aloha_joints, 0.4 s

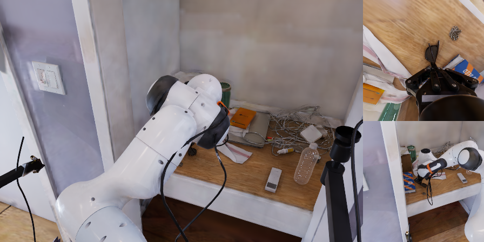R joints -21 53 33 -91 -38 143 -3, 717 112 37, 15 9 -99, -53 85 -1, 4. Camera -269 -311 889, 75 35 -56, 43 -90 0
[-0.361, 0.925, 0.579, -1.596, -0.658, 2.499, -0.056, 0.05]

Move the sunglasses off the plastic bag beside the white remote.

[-0.434, 0.863, 0.624, -1.610, -0.608, 2.440, -0.125, 0.00]
